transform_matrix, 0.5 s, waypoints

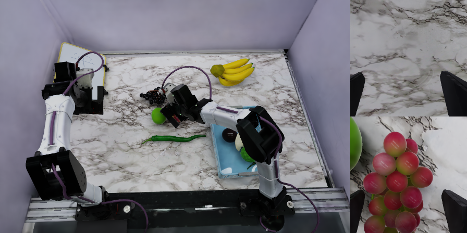R 396 12 37, 55 35 -76, 69 -71 17, 89. L 333 355 173, 46 -2 -89, -3 -100 1, 89. Camera -145 47 964, 49 -2 -87, -3 -100 0
right matrix: 0.474 0.687 0.550 0.396 0.616 -0.706 0.351 0.012 0.630 0.172 -0.758 0.037; gripper: 0.089
left matrix: 0.890 -0.029 0.455 0.333 -0.022 -1.000 -0.020 0.355 0.456 0.008 -0.890 0.173; gripper: 0.089

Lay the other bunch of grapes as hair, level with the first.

right matrix: 0.466 0.710 0.528 0.393 0.630 -0.685 0.366 0.014 0.622 0.162 -0.766 0.028
left matrix: 0.890 -0.029 0.454 0.333 -0.022 -1.000 -0.020 0.355 0.455 0.008 -0.891 0.173
